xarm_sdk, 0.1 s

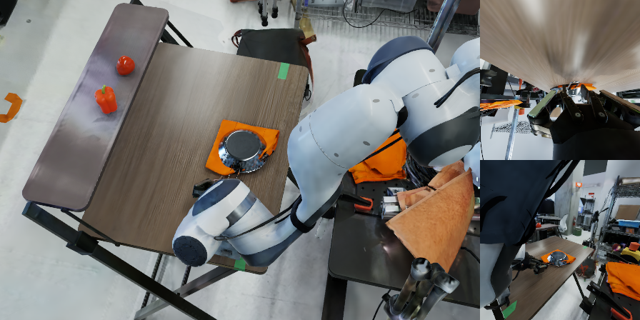R 588 153 27, 0 -80 -59, 100 -1 0, 42. Camera 402 798 1173, 13 -52 -84, -97 -25 0
arm.set_servo_cartesian([587.9, 152.9, 26.7, 179.9, 53.5, 89.6])
arm.set_gripper_position(401)

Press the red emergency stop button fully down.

arm.set_servo_cartesian([589.4, 151.8, 26.8, 180.5, 54.1, 90.1])
arm.set_gripper_position(402)
